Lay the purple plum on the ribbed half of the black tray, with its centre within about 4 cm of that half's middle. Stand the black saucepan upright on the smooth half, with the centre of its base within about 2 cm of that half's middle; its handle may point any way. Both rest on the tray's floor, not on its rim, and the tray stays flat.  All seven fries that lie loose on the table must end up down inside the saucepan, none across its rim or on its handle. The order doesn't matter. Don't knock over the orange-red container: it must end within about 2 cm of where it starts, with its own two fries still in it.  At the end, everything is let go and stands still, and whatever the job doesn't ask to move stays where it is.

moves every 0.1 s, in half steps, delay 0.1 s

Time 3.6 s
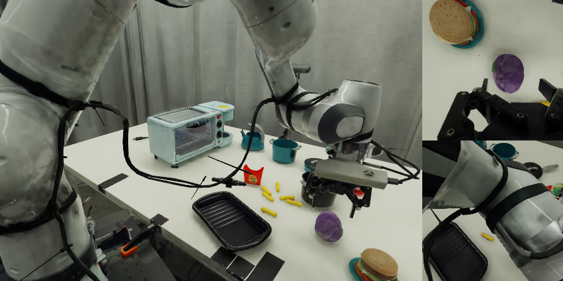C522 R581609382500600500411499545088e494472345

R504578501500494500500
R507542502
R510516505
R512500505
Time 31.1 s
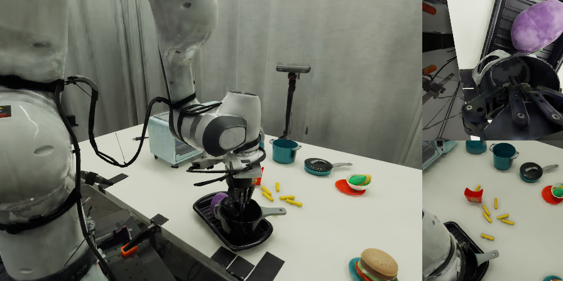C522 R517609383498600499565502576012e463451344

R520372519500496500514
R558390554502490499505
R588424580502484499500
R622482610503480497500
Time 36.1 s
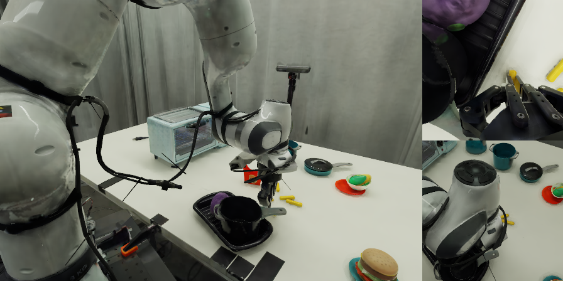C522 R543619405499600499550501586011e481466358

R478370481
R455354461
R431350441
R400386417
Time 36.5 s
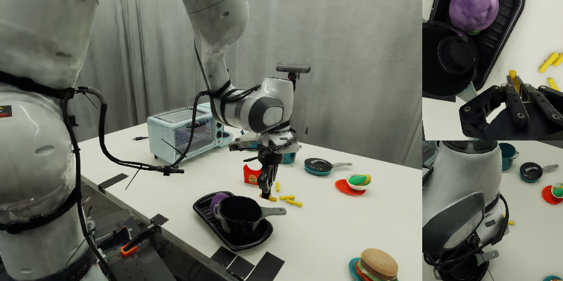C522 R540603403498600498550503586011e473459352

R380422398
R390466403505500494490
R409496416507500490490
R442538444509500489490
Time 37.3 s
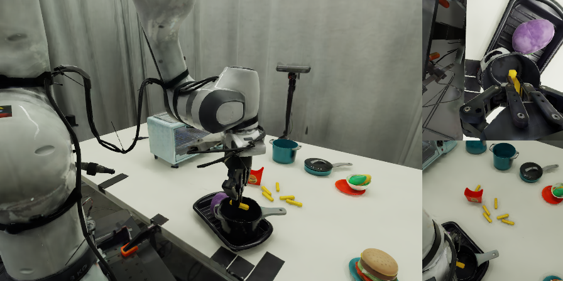C522 R516599384500600500551500586011e456447338

R512580499498500501490
R515558502
R521536506
R527520513
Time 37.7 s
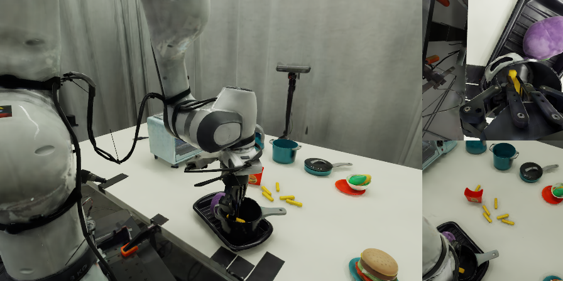C522 R514609382498600499551502586011e462450343

R527512515
R527510515
R525510514
R522510510
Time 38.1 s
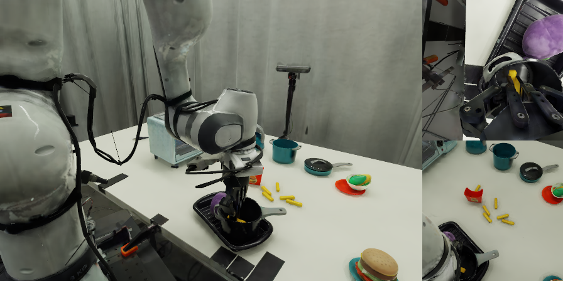C522 R515609382499600499551501586011e464451344

R514510506
R509508502
R504504501
hold
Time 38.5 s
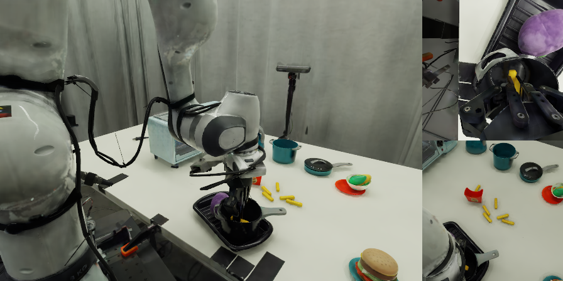C522 R518611383500600499551500586011e466452345

R498496501
R496496501
R496496501
R496496501
R496496501
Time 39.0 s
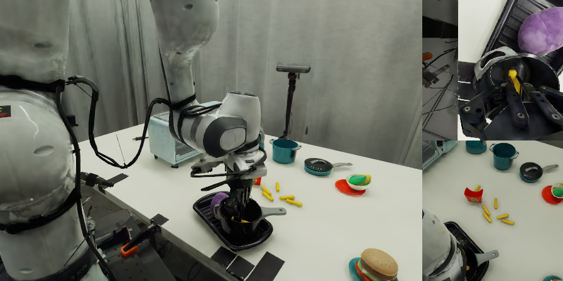C522 R518611383500600499551500586011e466452346

R496496501
R496496501
R496496501
R491468496501498502514
R485442492497498505514
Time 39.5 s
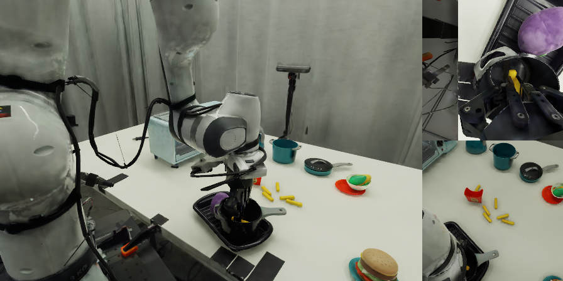C522 R518611384500600500551500586011e465452345

R499402496497498505514
R511370503497500505505
R557382529
R594408552501498502500
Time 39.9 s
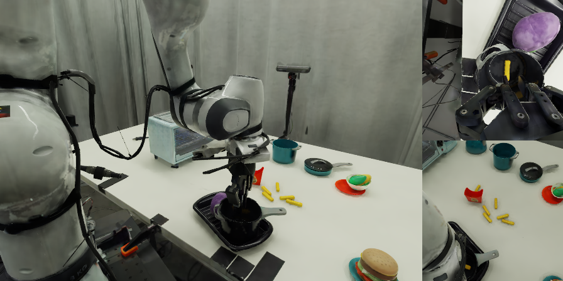C522 R520600385499600499551501586025e460449341

R636460579502496499500
R664506598503494497500
R674542601502492501500
R673566599500492506500
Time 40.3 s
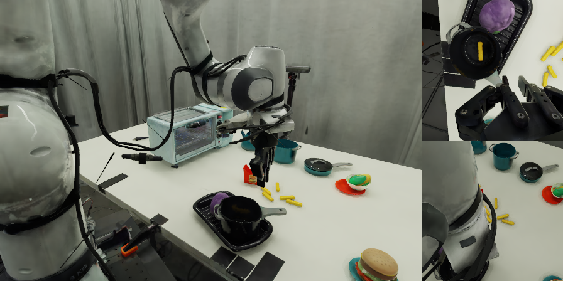C522 R542588397506600502552495585025e463451342

R670574596496492509500
R666572597496492509500
R638590587498494509500
R611608574498494509500
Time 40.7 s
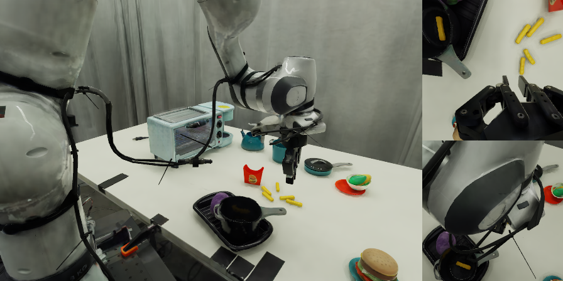C522 R565595409505600501551496586025e479463353

R568624549498494509500
R539628532500494508500
R519610522500494508500
R513588517504494505500
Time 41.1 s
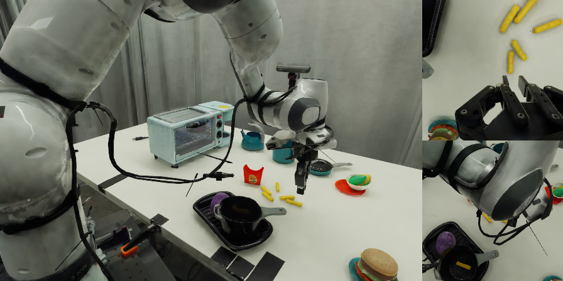C522 R572609413503600500551499586025e489475359

R506564513502494506500
R501548510502494506500
R501532510502494506500
R501524510504494505500
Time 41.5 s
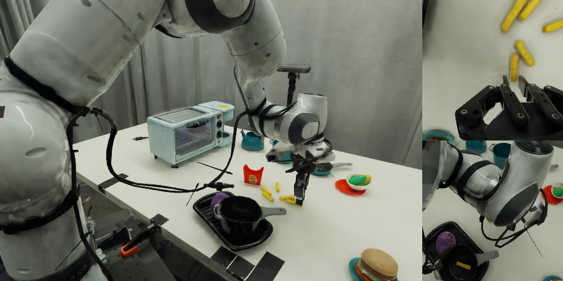C522 R572618413502600499551500586025e493481362

R501518510504494505500
R501516510504494505500
R501516510504494505500
R499516511504494505500
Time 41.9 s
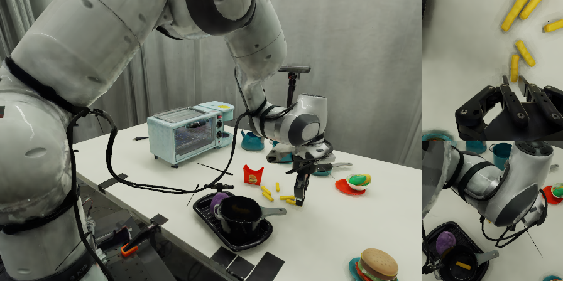C522 R572618413502600499550500586025e493482362

R498514509503496503500
R500512506
R499506504
hold
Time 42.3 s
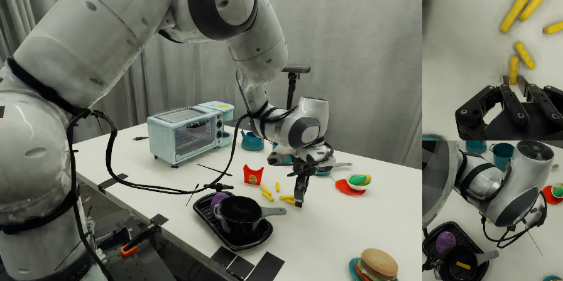C522 R572620414500600500549500587025e494483362

hold
R498496499
R498496499
R497496497
R497496497
R497496497
R497496497
R497496497
R497496497498500501475
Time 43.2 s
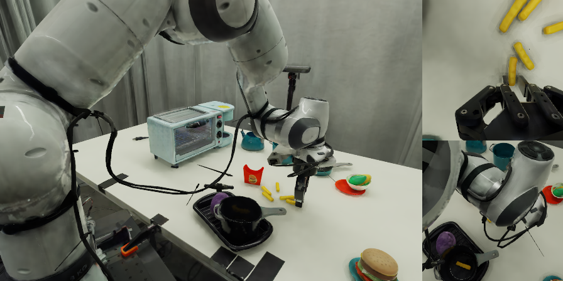C522 R573621415500600500549499587025e494483363

R497496497498500501475
R497496497498500501479
R498496499498500501488
R498496499500500500489
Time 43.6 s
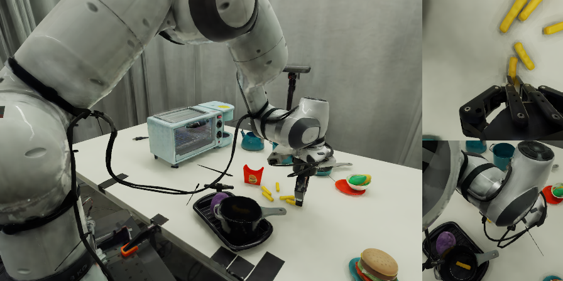C522 R572620414500600500549500587011e494483363

R499498498500500500489
R485478490499500502489
R472458481497500505490
R439432462
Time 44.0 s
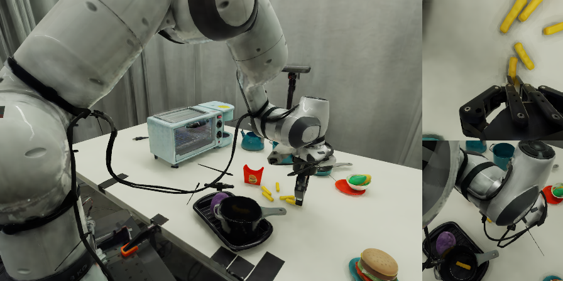C522 R572619414499600500549501587011e493482362

R411414445
R378408425
R356408413
R345410406
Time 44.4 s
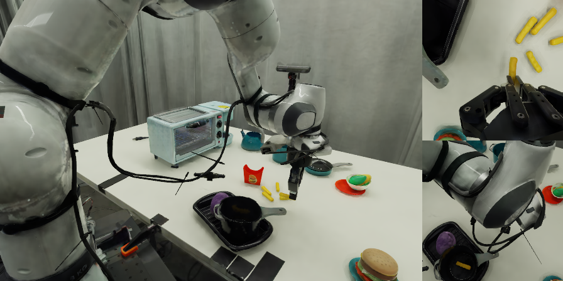C522 R562609408497600498548503587011e486471357

R343414404
R345416404
R348418407503502495490
R368442420505502490490
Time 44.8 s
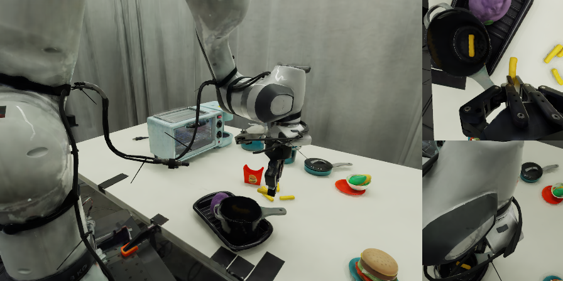C522 R538596394495600497548505588011e468454346

R387466433508502485490
R416516450508502485490
R439558464508504485490
R465582479505504490490
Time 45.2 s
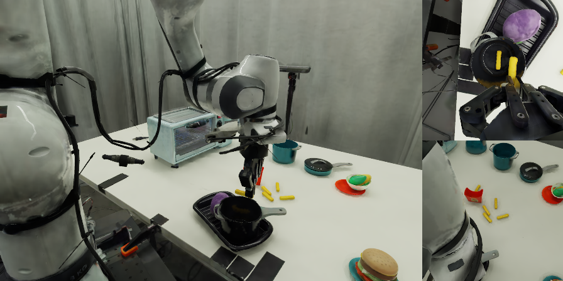C522 R524593385498600499547501588011e457447338

R483590491504504493490
R493582496501502496490
R496576499498502499490
R501554504
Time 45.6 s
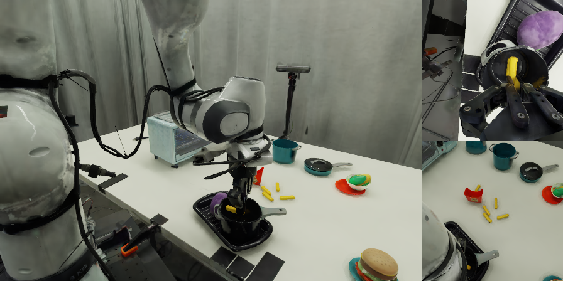C522 R519604382499600500547500588011e460449340

R507532508
R514516513
R519508513503502495490
R520506513503502495490
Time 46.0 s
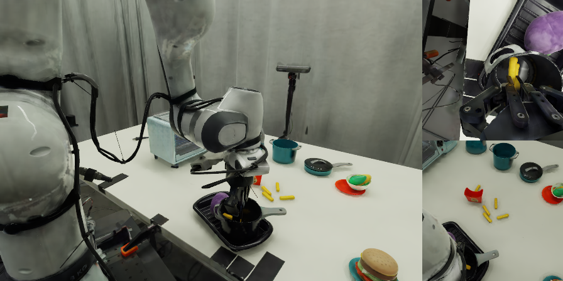C522 R517608381497600499547502588011e464451343

R520508511503502495490
R515508510
R510508505
R505506503
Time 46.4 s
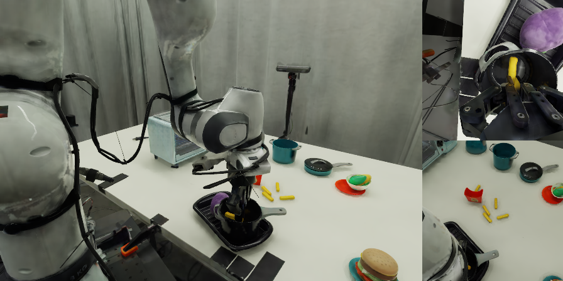C522 R519609382499600500548500588011e464451344

R502504501
hold
hold
hold
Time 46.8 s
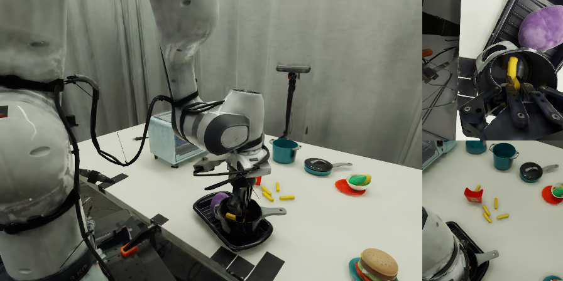C522 R520610383500600500548500588011e465452344

hold
hold
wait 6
R494472493498500501514
R489446491497500503514
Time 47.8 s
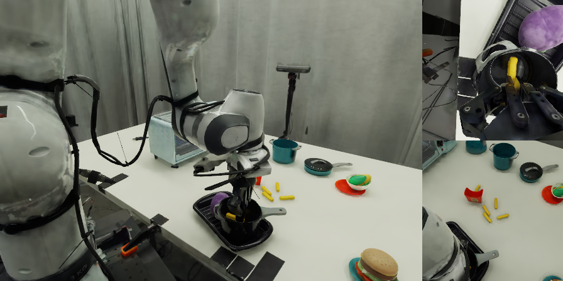C522 R520609383500600500548500588011e465451344

R495412497497498505514
R503384503497494503505
R537400535499482502500
R569430563500470500500
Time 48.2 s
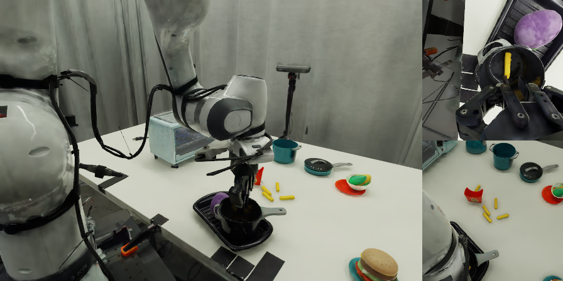C522 R521600384499600499547501588025e460449340

R605472594501456498500
R631508618503448497500
R639534626500444500500
R642550627497442505500
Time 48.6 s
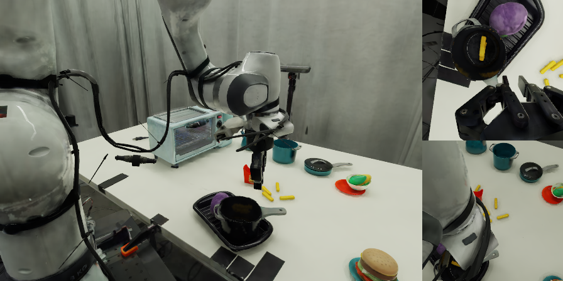C522 R535590397505600503530496595025e461450342

R640562623493442506500
R638566622493442506500
R618588605493450506500
R599606590495458506500
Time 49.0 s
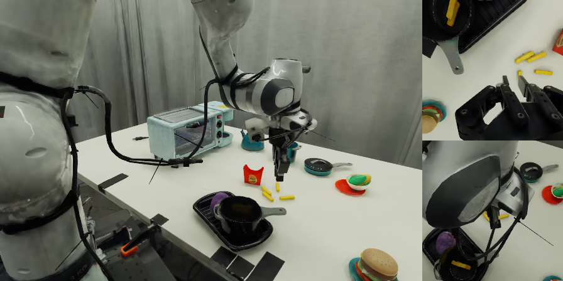C522 R557596416504600502501497600025e478463353

R571616563495472506500
R548618544497482505500
R529598529497488505500
R519578522499490504500
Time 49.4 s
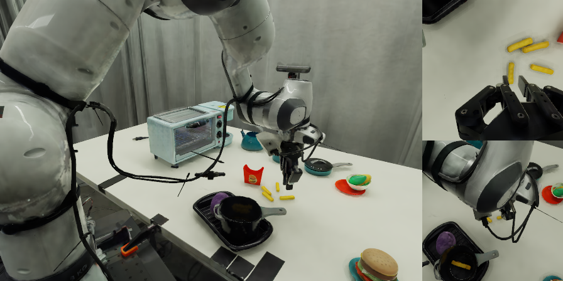C522 R564612422502600501492499600025e489475360

R510556514499490502500
R502544508497492505500
R502530506499492502500
R502520508499492502500
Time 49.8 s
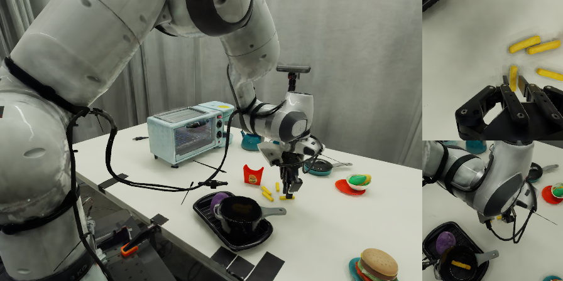C522 R565618423501600500492500600025e492481363

R502514508499492502500
R502510508501492502500
R500510506499492502500
R500510506499492502500
